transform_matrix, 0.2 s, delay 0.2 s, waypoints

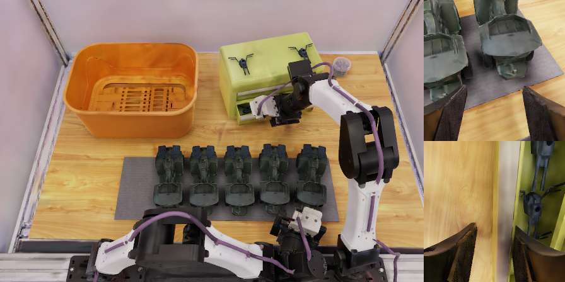R 455 -172 55, 20 44 -88, 92 22 32, 36. L 122 -189 69, 91 -35 -22, -36 -93 -1, 64. Camera -183 21 969, 51 2 -86, 1 -100 -1
right matrix: -0.339 0.919 0.203 0.455 0.871 0.225 0.437 -0.172 0.356 0.325 -0.876 0.055; gripper: 0.036
left matrix: 0.202 -0.356 0.912 0.122 -0.088 -0.934 -0.345 -0.189 0.975 -0.011 -0.220 0.069; gripper: 0.064

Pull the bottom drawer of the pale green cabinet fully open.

right matrix: -0.307 0.941 0.142 0.408 0.881 0.225 0.416 -0.184 0.359 0.253 -0.898 0.072; gripper: 0.029
left matrix: 0.200 -0.355 0.913 0.123 -0.086 -0.935 -0.344 -0.189 0.976 -0.010 -0.218 0.069; gripper: 0.065
